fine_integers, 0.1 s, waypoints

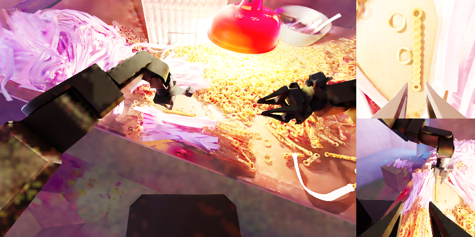R 470 -216 208, -2 99 -17, 100 2 0, 37. L 593 57 44, -3 -18 -98, -98 22 -1, 25. Base. Camera 219 27 577, 50 0 -86, -1 -100 0
47023,-21600,20823,-13149,-13482,-11119,3721,59275,5654,4408,18765,-23406,1826,2485,0,0,0

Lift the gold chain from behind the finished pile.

47038,-21611,20822,-13072,-13348,-11196,3722,59225,5531,4208,18798,-23437,1809,2536,-120,-28,-5
